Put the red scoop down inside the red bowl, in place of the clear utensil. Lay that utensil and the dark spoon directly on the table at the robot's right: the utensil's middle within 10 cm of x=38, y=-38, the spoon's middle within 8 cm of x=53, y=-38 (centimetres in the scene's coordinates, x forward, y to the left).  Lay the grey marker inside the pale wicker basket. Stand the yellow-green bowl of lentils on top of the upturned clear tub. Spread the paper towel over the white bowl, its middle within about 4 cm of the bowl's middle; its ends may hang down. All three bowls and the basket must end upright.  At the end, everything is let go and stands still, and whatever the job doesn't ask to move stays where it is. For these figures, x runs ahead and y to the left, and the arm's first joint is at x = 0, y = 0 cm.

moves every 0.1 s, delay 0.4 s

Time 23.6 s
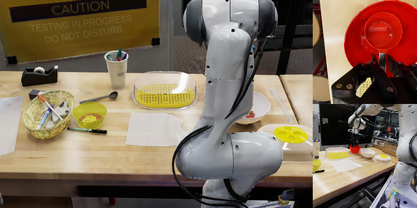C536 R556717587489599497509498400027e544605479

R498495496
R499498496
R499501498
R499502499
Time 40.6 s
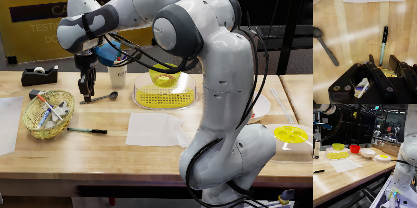C536 R440705530499600495490495401038e523596456

R504504505503502498500
R504504505503502498500
R504504505503502498500
R503504504503502499500
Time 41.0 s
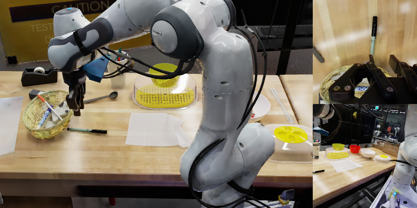C536 R435709524499600497489497401038e521596455

R502504502
R500503500
hold
hold
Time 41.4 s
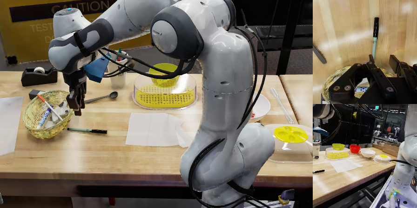C536 R436710525500600499488499401038e521596455

hold
hold
hold
hold
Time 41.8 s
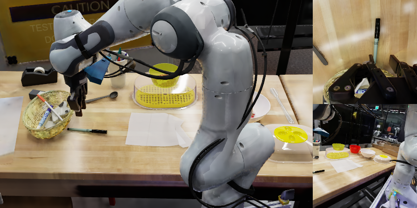C536 R436711525500600501487501401038e521596455

R502510500
R504522500499501500500
R505534500
R505543500499502499500
R503542501
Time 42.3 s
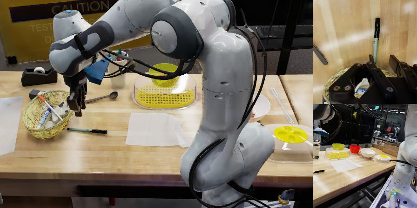C536 R436711525500600501487501401038e521597455

R501538501
R499530501
R498523501
R498517501
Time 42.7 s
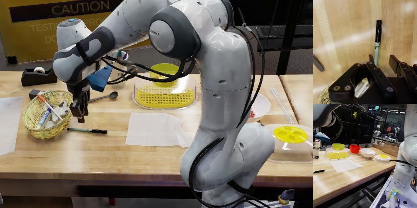C536 R438721525501600500486501401038e519598457

R498514501
R499509501
R499506500
R499504500
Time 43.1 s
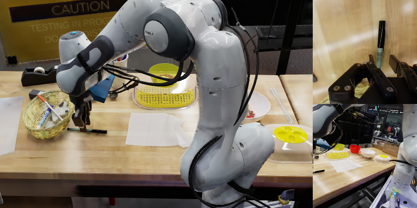C536 R438729525501600500485500401038e517600461

R499503500
R499502501500500500462
R499502501500500500462
R500502501500500500465
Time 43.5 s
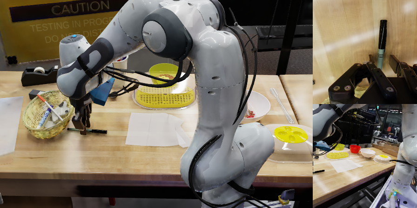C536 R438730525501600500485500401038e516601462

R500502501500501500474
R500502501500500500484
R500501500500500500490
R500501500500500500490
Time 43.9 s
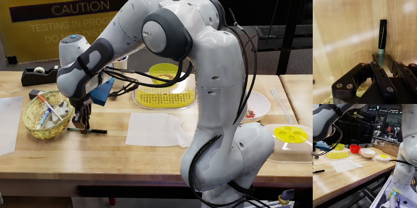C536 R438731525501600500485500401021e516601462

R500501500500500500490
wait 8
R505491499
R511482498
R520464497
R529446495
R527439493500503501490
R521439491499506501490
R510452489500512502490
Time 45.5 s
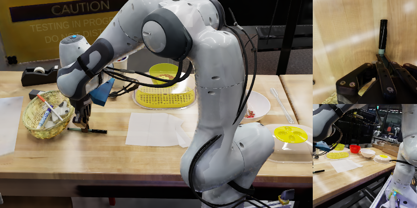C536 R438730525501600501485501401010e517600461

R502465490500518502490
R491475492500525503490
R482480494500530503490
R473481498502535504490
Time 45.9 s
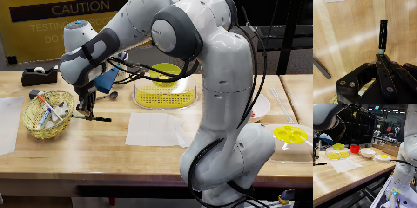C536 R443717527500600503480503402010e522596455

R466480502503539504490
R462484507504541504490
R460488510505542504490
R461491512505542504490
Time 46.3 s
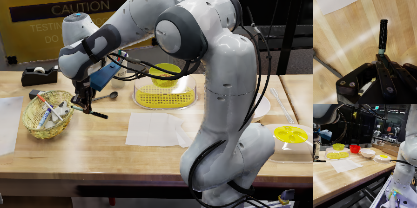C536 R441711527498600506455505411010e523595452

R461493513505543505490
R460495514505543505490
R460496516505543504490
R462498515504539504490
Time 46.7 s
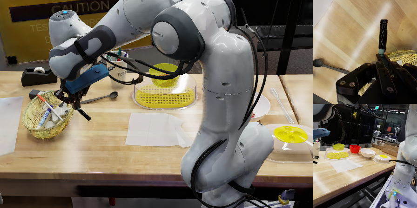C536 R431708528498599513422506438010e520596453

R465500514503536502490
R473502512502532501490
R478504511502530501490
R484511509501521500490
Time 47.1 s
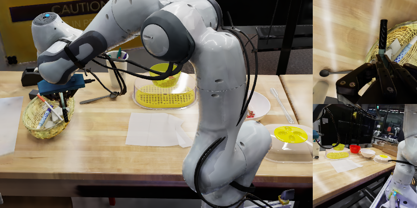C536 R420708531498598520403503477010e514600457

R489518508500512499490
R494520506500506498490
R496519505500503498490
R496513504
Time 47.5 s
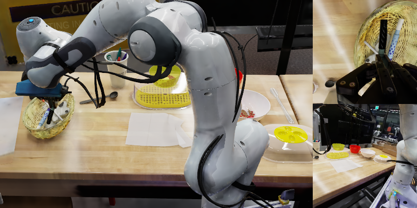C536 R412711534501597523400499509010e507605461

R496508504
R496503504
R496500504
R497497503
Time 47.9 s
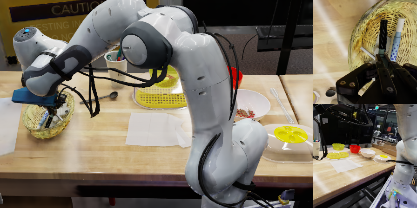C536 R410721534504597523401500517010e503609464

R497495503
R497495503
R497495503
R497495503
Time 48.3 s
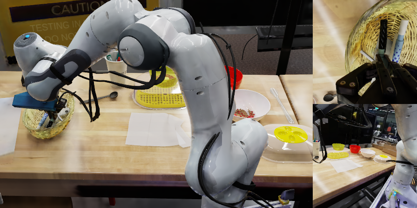C536 R410723535504597523401500517010e501610465

R497495503
R498495502
R499496501
R500497500
R502498499
R502498498
